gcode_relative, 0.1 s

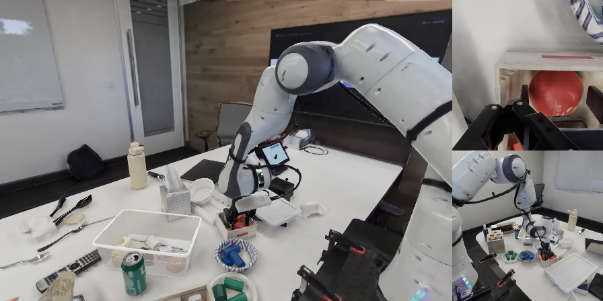R 544 -70 40, -1 0 -100, 41 91 -1, 64. Camera 79 545 657, 63 -70 -35, -74 -68 3

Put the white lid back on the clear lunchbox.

G91 G1 X0.1 Y0.1 Z1.8 A0.0 B0.0 C0.0 S63.2
